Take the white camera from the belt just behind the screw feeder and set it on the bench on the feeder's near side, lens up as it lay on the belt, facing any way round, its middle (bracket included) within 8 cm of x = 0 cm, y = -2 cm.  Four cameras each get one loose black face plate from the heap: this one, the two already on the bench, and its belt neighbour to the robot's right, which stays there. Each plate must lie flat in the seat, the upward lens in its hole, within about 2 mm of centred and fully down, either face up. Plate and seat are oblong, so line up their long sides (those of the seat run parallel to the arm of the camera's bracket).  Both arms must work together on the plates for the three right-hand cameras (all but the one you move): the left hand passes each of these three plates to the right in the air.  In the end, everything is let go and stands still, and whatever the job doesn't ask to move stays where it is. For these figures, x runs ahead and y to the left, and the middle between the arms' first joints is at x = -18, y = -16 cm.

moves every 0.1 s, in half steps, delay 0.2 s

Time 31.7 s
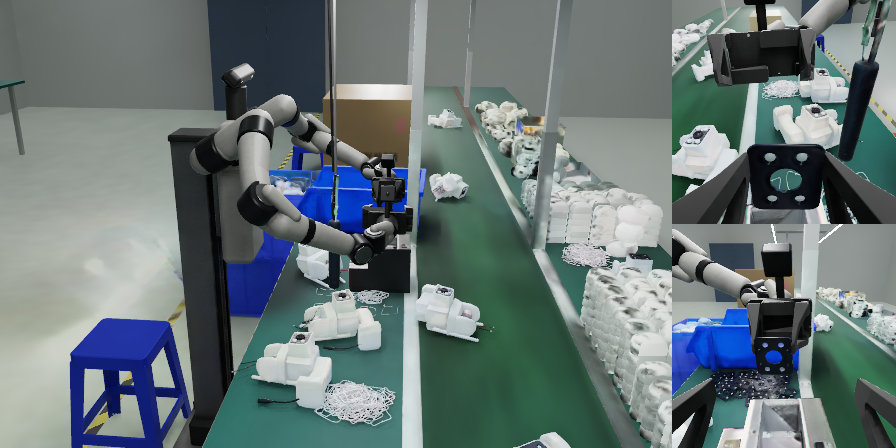C520 R535644683511487598599500489089e454615604 L535646704483508402401502517044e471615798

L504462441467492508500
L500468448471494507500
L500476464478494504500
L501482474482494504500
L503492488490496501500
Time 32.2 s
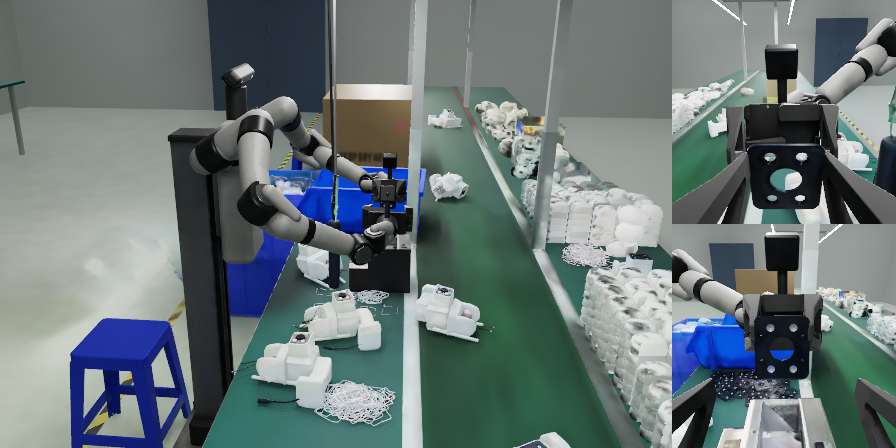C520 R535644683511487598599500489089e454615604 L536637691489481402401500511044e473625794

L501498494
hold
hold
hold
hold
hold
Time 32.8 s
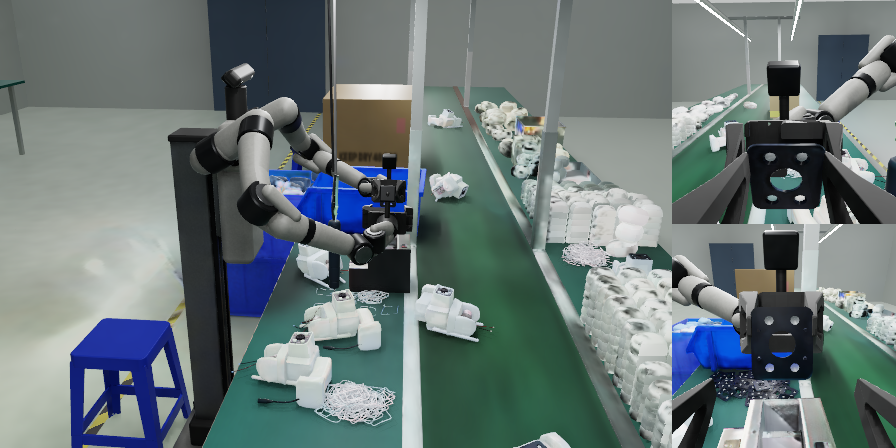C520 R535644683511487598599500489089e454616604 L535636689490477403400500510044e473627792

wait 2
R499498510504498500500
R498496520506498499500
R499494524506498497500
R496494521504498498500
R498496516504498498500
R498498514
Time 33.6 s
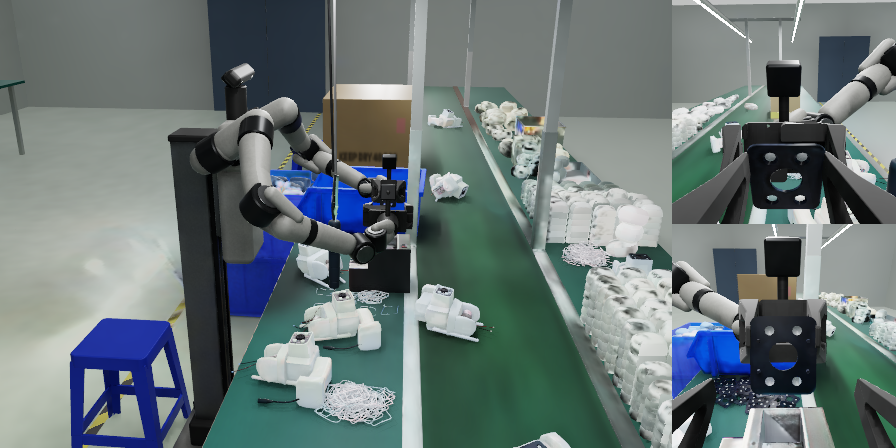C520 R536642686510484598599500490089e456617605 L536636689491476403400500509044e473628792

R498496516
R498498516
R498498514
R497498508500500500460
R496498504500500500460
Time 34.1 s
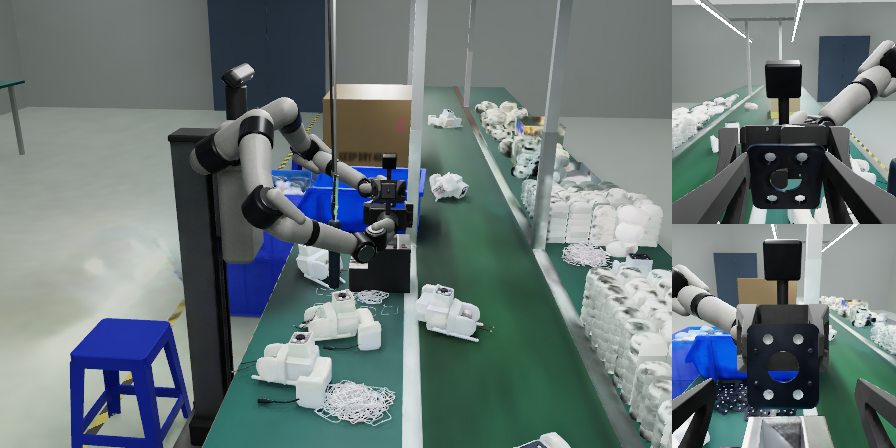C520 R536642689510482598600500490089e456618606 L536636689491477403400500509044e473628792

R494500505500498500463
R496500502500498500483
R498500502500500498494
R498500502500500498494
R498498502500498498494
